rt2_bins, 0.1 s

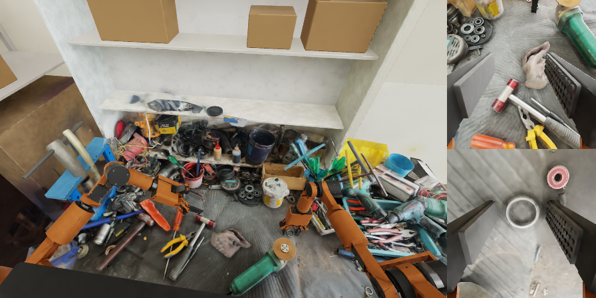R 512 -226 10, 1 0 -100, 7 -100 0, 49. L 471 158 225, 18 -68 -71, -97 -26 0, 51. Base. Head 8 44. Camera 55 10 927, 71 10 -69, 14 -99 0

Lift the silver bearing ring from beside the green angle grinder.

0 128 128 128 128 129 128 112 128 128 128 128 128 128 72 128 128 128 128 128
